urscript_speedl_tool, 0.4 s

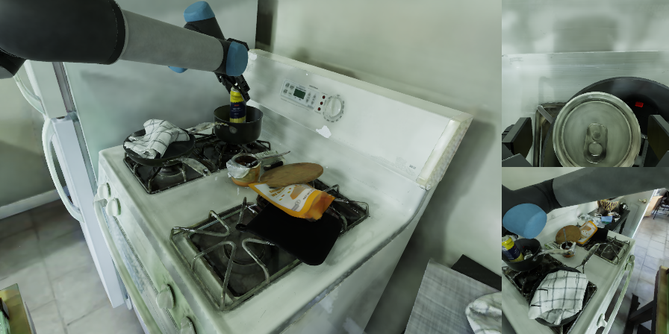R -22 328 955, 40 87 30, 61 -1 -79, 85. Camera 497, 3 54 84, 100 -6 0

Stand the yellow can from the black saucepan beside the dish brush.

speedl(in_tool([-0.001, -0.001, 0.001, 0.00, 0.00, -0.01]), a=5)
rq_move(0)
